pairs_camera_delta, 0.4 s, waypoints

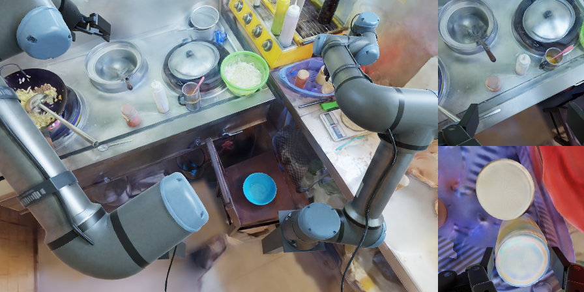R 547 -320 1174, 1 46 89, 100 -1 0, 61. L -341 -289 659, 3 -1 100, 100 3 -3, 88. Camera 999, -1 -46 -89

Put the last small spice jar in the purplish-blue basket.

R: position x=+3 y=-8 z=-42 rotation rx=-0.1 ry=+0.0 rz=+0.0 grip=+6 | L: position x=+0 y=+0 z=+0
